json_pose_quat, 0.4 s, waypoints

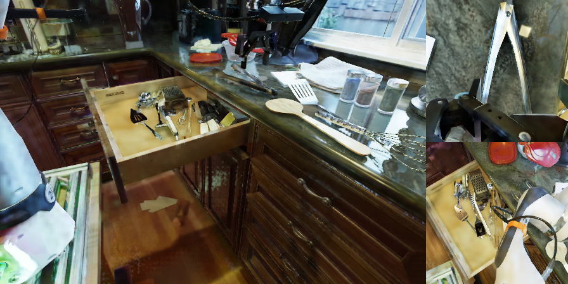R 636 286 73, -2 -1 -100, -99 -16 2, 84. Camera 220 -392 293, 31 78 -55, 93 -37 0
{"arm": {"position": [0.636, 0.286, 0.073], "rotation": [0.008, 0.762, -0.648, -0.004], "gripper": 0.084}}

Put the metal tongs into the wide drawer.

{"arm": {"position": [0.645, 0.290, 0.017], "rotation": [-0.002, 0.762, -0.648, -0.002]}}
